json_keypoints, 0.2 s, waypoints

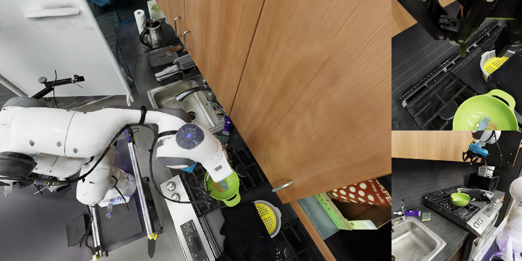R 494 -186 620, 41 -11 -90, -65 -73 -20, 42. Camera 293 -342 1357, 17 42 -89, 93 -37 0
{"arm": {"points": [444.6, -172.6, 728.8, 513.9, -163.4, 626.4, 473.9, -208.8, 613.9]}}

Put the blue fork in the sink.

{"arm": {"points": [444.2, -165.0, 686.0, 508.5, -157.7, 580.3, 462.5, -197.5, 567.8]}}
